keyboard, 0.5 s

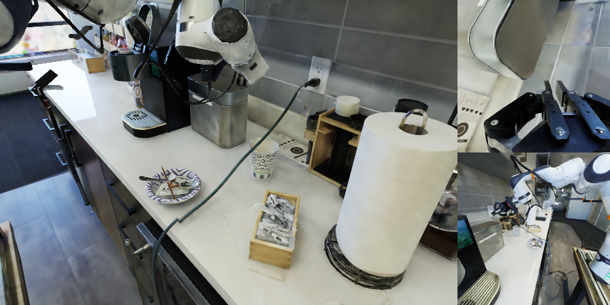R 58 245 884, 17 50 85, 8 -87 49, 15. Camera 520, 1 53 85, 100 -1 0

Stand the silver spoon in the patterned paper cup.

> a98 f32 s89 k20 e2 l1 z9
